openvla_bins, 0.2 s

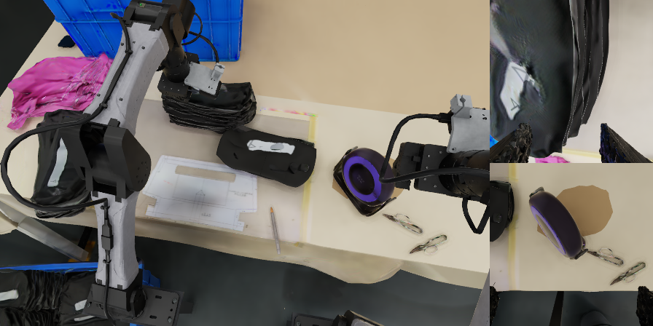R 298 15 499, 8 1 100, 98 16 -8, 94. L -143 -177 747, 3 26 97, -25 94 -24, 47. Camera 752, 0 -44 -90

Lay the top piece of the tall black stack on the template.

128 128 128 128 128 128 255 128 129 129 128 128 128 130
